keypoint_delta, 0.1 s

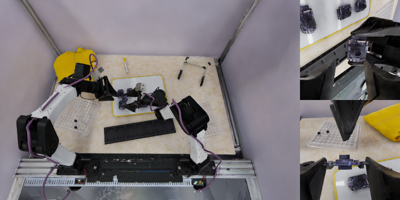R -122 784 407, -99 -11 8, 8 1 100, 64. L -174 759 417, 70 66 28, 68 -74 5, 45. Camera 931, 2 89 46, 100 -2 0

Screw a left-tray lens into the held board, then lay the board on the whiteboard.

R500500500503500541497500459 L460502469456533538481504507
